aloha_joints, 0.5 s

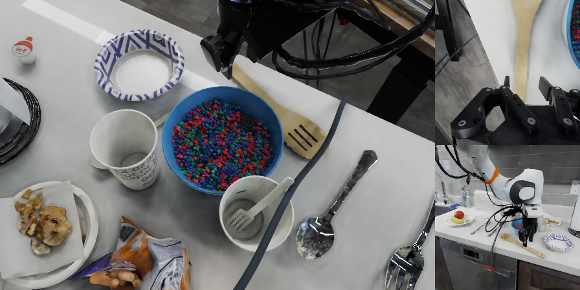R joints -15 15 -2 -121 1 138 75, 552 -168 40, 0 -1 -100, 100 -5 0, 53. Camera 853 121 559, -30 -34 -89, -75 66 -1
[-0.256, 0.266, -0.039, -2.114, 0.016, 2.401, 1.308, 0.60]

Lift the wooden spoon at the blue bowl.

[-0.259, 0.285, -0.039, -2.126, 0.023, 2.440, 1.291, 0.60]
